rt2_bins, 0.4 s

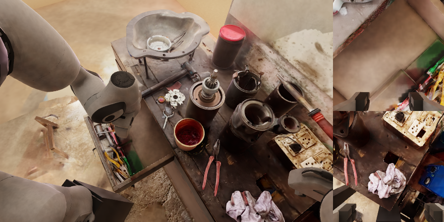R 328 -306 314, -2 0 -100, 1 -100 0, 78. L 380 291 65, -3 7 -100, -97 -24 1, 44. Camera 149 3 770, 43 22 -88, 47 -88 1

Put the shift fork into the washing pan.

0 128 128 128 128 128 128 0 168 92 136 140 120 59 103
